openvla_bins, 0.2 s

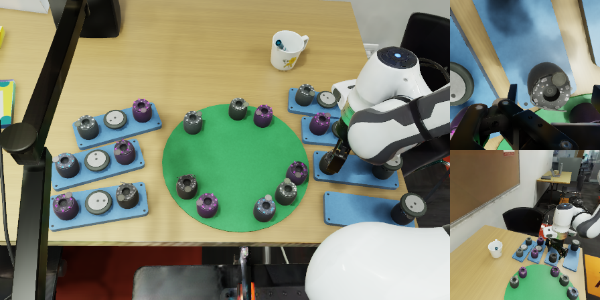R 276 21 977, -8 54 84, -45 73 -51, 82. Camera 877, 9 -53 -84

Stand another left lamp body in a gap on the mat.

127 134 135 128 128 128 239
